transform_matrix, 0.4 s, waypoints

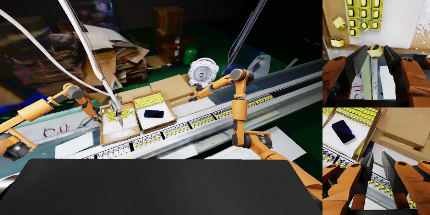R 584 -220 339, 32 38 -87, 76 -65 0, 18. L 502 468 197, 3 -5 -100, -94 -35 -1, 36. Base. Camera 55 -2 921, 61 0 -79, 0 -100 1
right matrix: 0.563 0.761 0.323 0.584 0.657 -0.649 0.384 -0.220 0.501 -0.004 -0.865 0.339; gripper: 0.018
left matrix: 0.348 -0.937 0.027 0.502 -0.936 -0.349 -0.051 0.468 0.058 -0.008 -0.998 0.197; gripper: 0.036
base: 0.000 0.000 0.000

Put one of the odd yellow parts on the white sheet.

right matrix: 0.564 0.760 0.324 0.584 0.656 -0.650 0.383 -0.220 0.502 -0.003 -0.865 0.339; gripper: 0.019
left matrix: 0.554 -0.832 0.036 0.459 -0.831 -0.555 -0.039 0.524 0.052 -0.008 -0.999 0.244; gripper: 0.031
